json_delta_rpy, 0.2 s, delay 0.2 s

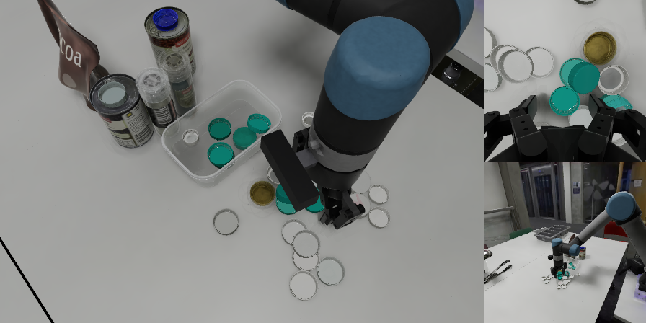R 591 218 33, 1 1 -100, -30 -95 -1, 64. Camera 808 298 547, -30 -34 -89, -74 67 -1

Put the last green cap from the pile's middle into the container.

{"arm": {"position": {"x": -0.1, "y": 0.1, "z": 0.8}, "grip": 0.28}}
